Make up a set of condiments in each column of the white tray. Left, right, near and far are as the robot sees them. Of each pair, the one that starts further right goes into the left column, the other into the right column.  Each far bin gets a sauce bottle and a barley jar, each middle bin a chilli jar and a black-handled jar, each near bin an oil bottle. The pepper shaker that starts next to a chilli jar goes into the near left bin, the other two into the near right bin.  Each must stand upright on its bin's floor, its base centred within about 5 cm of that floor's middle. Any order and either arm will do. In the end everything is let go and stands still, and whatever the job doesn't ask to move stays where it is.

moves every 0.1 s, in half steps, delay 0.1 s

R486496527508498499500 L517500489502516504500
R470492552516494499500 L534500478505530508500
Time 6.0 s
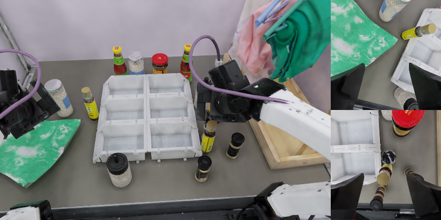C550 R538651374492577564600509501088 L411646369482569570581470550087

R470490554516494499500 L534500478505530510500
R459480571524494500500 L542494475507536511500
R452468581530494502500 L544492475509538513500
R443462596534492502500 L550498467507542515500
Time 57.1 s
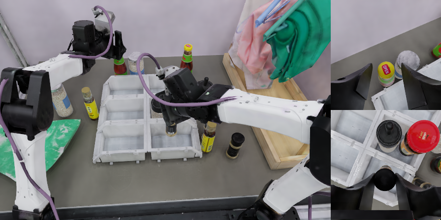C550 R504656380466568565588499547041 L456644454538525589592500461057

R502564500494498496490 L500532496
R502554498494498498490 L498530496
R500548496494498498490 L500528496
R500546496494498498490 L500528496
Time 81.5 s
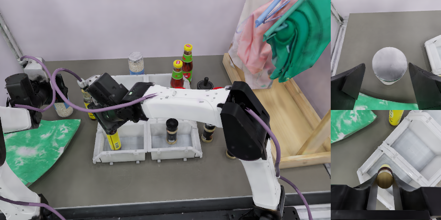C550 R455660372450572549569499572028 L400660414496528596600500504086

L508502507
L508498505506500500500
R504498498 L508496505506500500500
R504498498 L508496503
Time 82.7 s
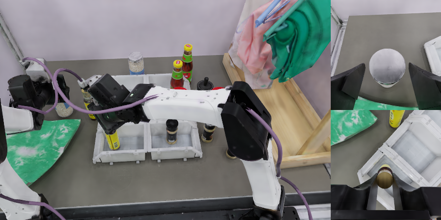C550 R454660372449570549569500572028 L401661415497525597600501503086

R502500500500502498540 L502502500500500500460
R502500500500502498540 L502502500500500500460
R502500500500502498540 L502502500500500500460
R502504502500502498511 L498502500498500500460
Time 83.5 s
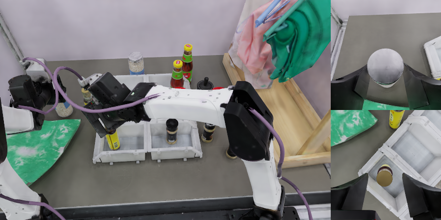C550 R454658372448570550569500572071 L401661415496525597600500504060

R500508502
R512496495506502504500 L497476508508500503490
R527486488511502511500 L497452516516500505490
R544482477517502517500 L501436512512502503490
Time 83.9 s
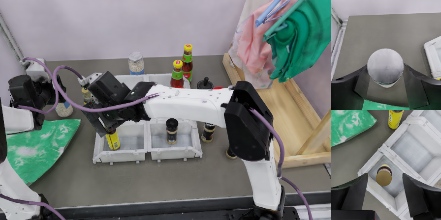C550 R455658372449570550570499572071 L401661415496525597600500504060

R550464471524502526500 L505418510506504502490
R536452474526500532500 L515392515508510503490
R524458478524498530500 L525366518510514503490
R519472479522498526500 L534340526520520503490
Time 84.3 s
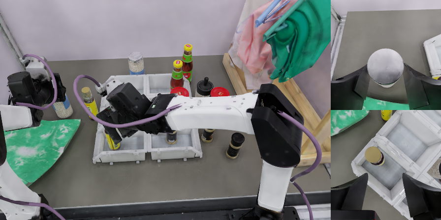C550 R466657368447563556572499570071 L401660414497531595600499503060

R511488487517498517500 L532348528524518506490
R503492488511496511500 L526368524528516506490
R511494487511496511500 L534374526528518508490
R530504478511496511500 L548368535528524508490
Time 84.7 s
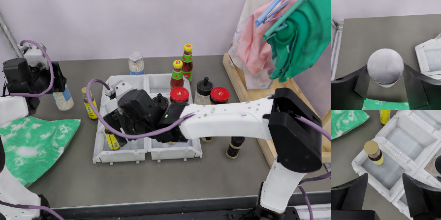C550 R469656367443556560572499569071 L404651416502532595600498499060

R532506478510496507500 L544366537530522508490
R523498482507496509500 L539360541534522508490
R523492486509498511500 L545374539532524508490
R541502481507498509500 L559380544528528508490
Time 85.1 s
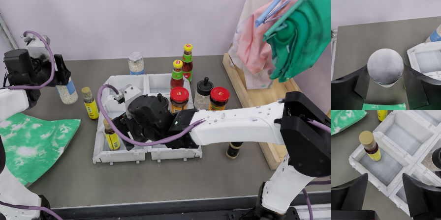C550 R474657365442554561572499569071 L409645419509530595600497492060

R560500480506500506500 L579380550526532508490
R561488484506500506500 L591384550526536506490
R561478494506502506500 L593392544524536506490
R564480496504502502500 L592400538522536505490
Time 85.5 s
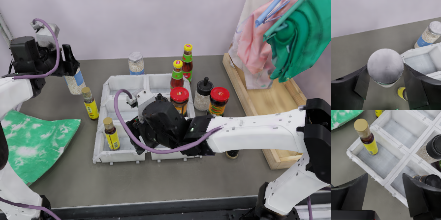C550 R482656362441551562573500569071 L420638425520529594598497480060

R570490501500504496500 L592402534522534505490
R576502499499502492500 L594402531522534505490
R576512497495502488500 L596400527522534504490
R579520495493500487500 L599400525524534504490
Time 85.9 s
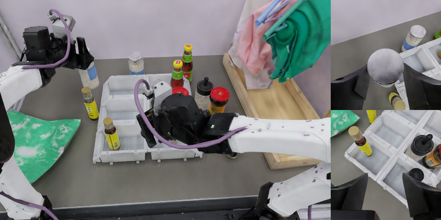C550 R491648364442547567576502565071 L433635429533530589594497466060

R575522495493498487500 L597402521524534502490
R575526495491496487500 L597404517524534502490
R573528495491494487500 L599406513522534502490
R570530497491494487500 L599406511522534502490
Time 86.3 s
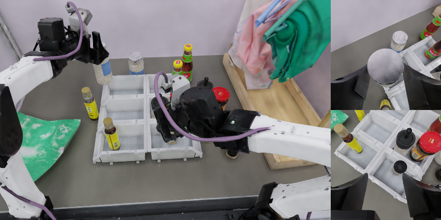C550 R503645366446548569579501561071 L446632432545531584589496454060

R569534495491492487500 L602406509524536500490
R565536494491492487500 L600408507524536500490
R562538496491492489500 L600412505524536500490
R560540498491492489500 L600414503522534500490
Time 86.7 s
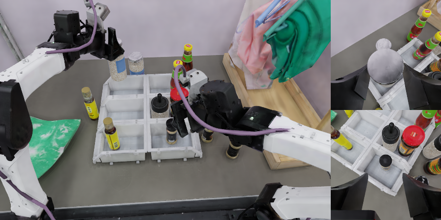C550 R514644369449550570581500558071 L460630433556531577582496442060

R560544500491492489500 L602416499522536498490
R558548500491490491500 L602418497522536498490
R556552502491492491500 L602424497522536496490
R554556502490492493500 L600430497524536496490
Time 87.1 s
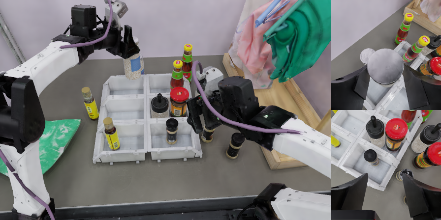C550 R526646373454552572584499554071 L475629434566532568573495432060

R528548494490490495500 L573430495524528496490
R524550494492490495500 L565436494524526496490
R520546495492490497500 L554438498522524494490
R524548498494494498500 L556434502524524494490
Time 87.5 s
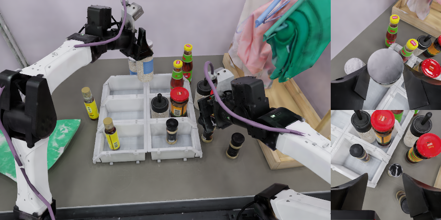C550 R534650374457555572585499552071 L486632433573534560565494424060

R516538499496494498500 L546430501527520492490
R506534496498492500500 L542434497524520494490
R502530498498490500500 L536432496527518492490
R506530500498492502500 L534432498527518492490
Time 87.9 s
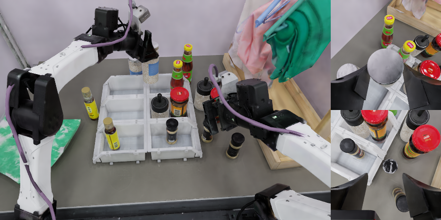C550 R538654375459557571586499550071 L490634434576534556561493421060

R504528500500492502500 L534432500527516492490
R500526500500492502500 L534428502527516492490
R498526500500490502500 L534424502529516490490
R498524502500492502500 L534420502529516490490
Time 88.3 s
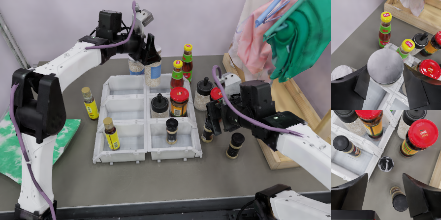C550 R541656376461558571587499549071 L493638433577535554559492420060

R498524502502492502500 L532418502529516490490
R494524500500492502500 L528416504531516490490
R490522497500490502500 L526412504531514490490
R490518499500490502500 L522410504531512490490
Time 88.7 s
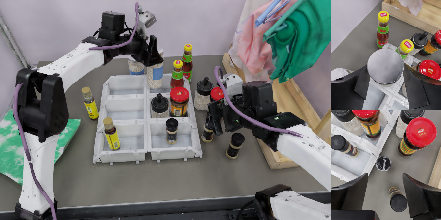C550 R542657376461558571587499549071 L494639433578536552558492419060

R488518499500490502500 L520408503531512488490
R488518499500492502500 L520408503531512488490
R490518497500492502500 L520408503531512488490
R492512497 L518412505529510490490
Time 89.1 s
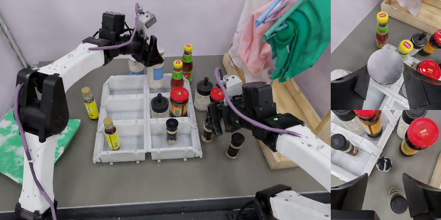C550 R541658376459558570586499550071 L495638433579534551556493418060

R496502500 L514424503525508492490
L506446500516504495490
L500470498508502497490
L496484498
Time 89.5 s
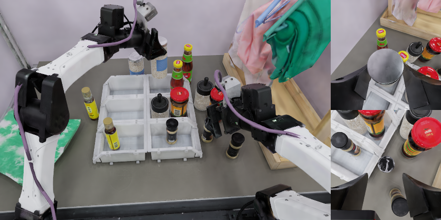C550 R541659376457557570585500553071 L498630435582526551552500415060

L494486498
L494488498
L494488498
L494490498
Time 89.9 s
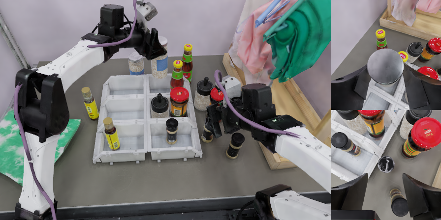C550 R541659376457557570585500553071 L498630434583525550552500415060

L494492500
L494498500
L496506502
L498510502
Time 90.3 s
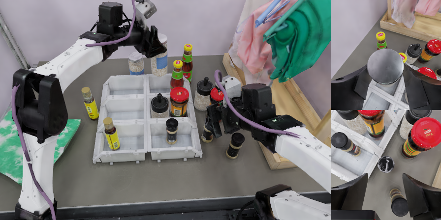C550 R541659376457557570585500553071 L498627434583524551552501415060

L500512502
L500512500
L500512500
L500512502
L498512502
L498510502
R498508504 L502534502
R495516510 L506556502496498504490
R493522514 L504578502
R489522517 L502584504
R487522519 L504582506
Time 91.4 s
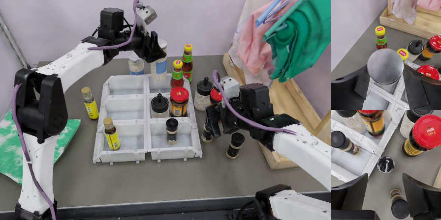C550 R540661377457559568585500553071 L497634433582526551553499415060

R487522519 L505578508
R489522521 L507576511506500498490
R489520519506500500500 L507578511506502498490
R489512515506500502500 L507568511
